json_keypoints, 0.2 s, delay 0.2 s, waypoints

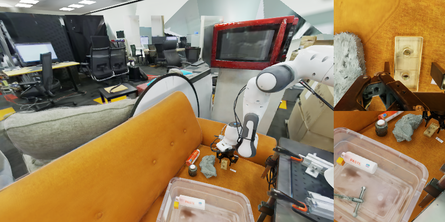R 420 -174 23, 0 -1 -100, -98 -21 0, 62. Camera 329 588 846, 54 -68 -49, -79 -61 -3
{"arm": {"points": [419.9, -173.8, 143.2, 459.7, -165.7, 23.1, 379.8, -183.2, 23.3]}}

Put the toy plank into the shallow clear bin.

{"arm": {"points": [424.2, -175.1, 133.4, 438.0, -172.3, 13.3, 409.3, -178.4, 13.5]}}
